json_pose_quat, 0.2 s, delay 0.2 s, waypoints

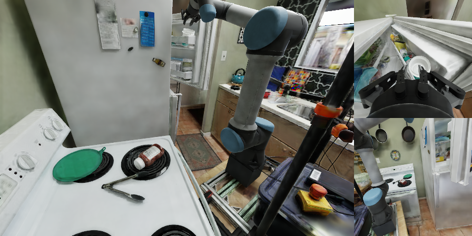R 640 -6 677, 81 -32 -50, -41 -91 -8, 34. Camera -249 696 539, 71 -53 -46, -57 -82 5
{"arm": {"position": [0.640, -0.006, 0.677], "rotation": [0.070, 0.841, -0.205, 0.496], "gripper": 0.034}}

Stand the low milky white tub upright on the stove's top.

{"arm": {"position": [0.664, -0.005, 0.677], "rotation": [0.068, 0.842, -0.206, 0.495]}}
